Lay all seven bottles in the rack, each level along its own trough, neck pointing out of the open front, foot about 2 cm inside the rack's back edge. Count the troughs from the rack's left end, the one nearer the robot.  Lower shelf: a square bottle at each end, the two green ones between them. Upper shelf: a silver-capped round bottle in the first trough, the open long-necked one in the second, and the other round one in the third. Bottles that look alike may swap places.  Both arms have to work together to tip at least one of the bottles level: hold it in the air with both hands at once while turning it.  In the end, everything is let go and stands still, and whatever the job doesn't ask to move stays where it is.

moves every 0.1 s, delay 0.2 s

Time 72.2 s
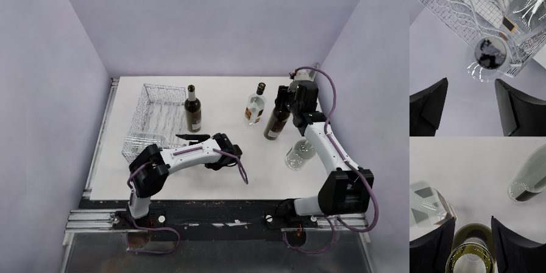C560 R581686399498546589600500503048 L475695353443552563482567428067

L513509491496498490500
L512510492496498491500
L508511492496497492500
L505511494496497494500
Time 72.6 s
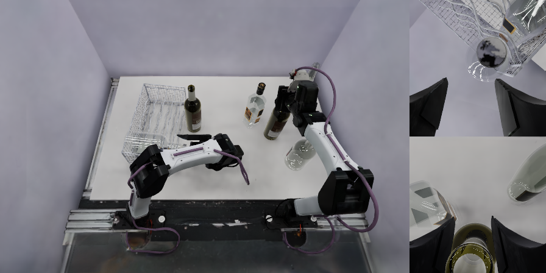C560 R581686399498546589600500503048 L477694352445553564483568429067

L503510496496498495500
L503507498498499496500
L503504499499499497500
L502502501
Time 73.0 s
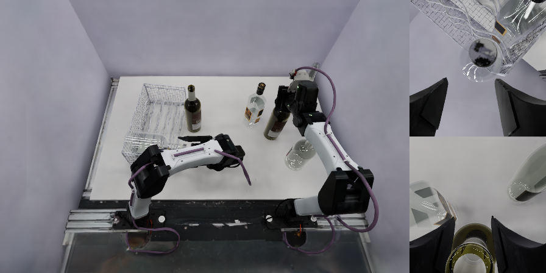C560 R581686399498546589600500503048 L477696351445557561487566426067

L502501501
L501500502
hold
hold
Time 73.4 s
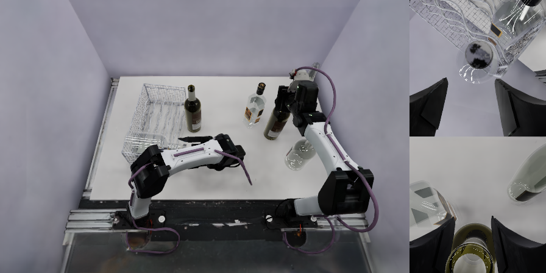C560 R581686399498546589600500503048 L478697350446559560489566426067

hold
hold
R500500500500500500460
R500500500500500500460
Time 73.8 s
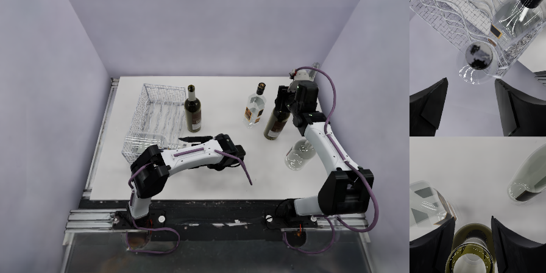C560 R581686399498546589600500503048 L478697350446559560489566426067

R500499500500500500465
R500499500500500500474
R500499500500500500474
R500500500500500500474
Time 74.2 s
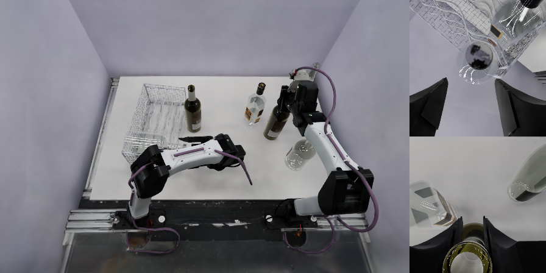C560 R581686399498546589600500503027 L478697350446559560489566426067

R500490503504500500490 L502499499500501497500
R500480506508501500490 L505498498500501493500
R499467506509501502490 L509497496500500487500
R498455506511501503490 L513495494499500481500
R493445501509503510490 L516493493499499475500
R488436496507504515490 L518491494498500471500
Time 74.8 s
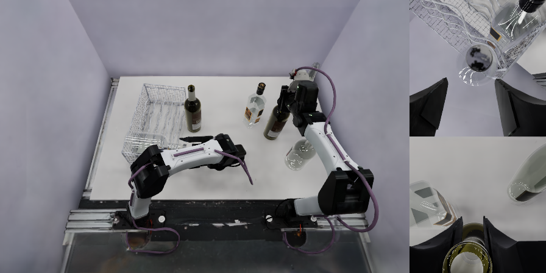C560 R581686399498547588600500503027 L479698351448561561491567426067

R482427492508504522490 L519492499498500469500
R484430497512503518490 L514496500497500477500
R480429495513503521490 L516496503497500477500
R476434493514503524490 L513496510497499476500
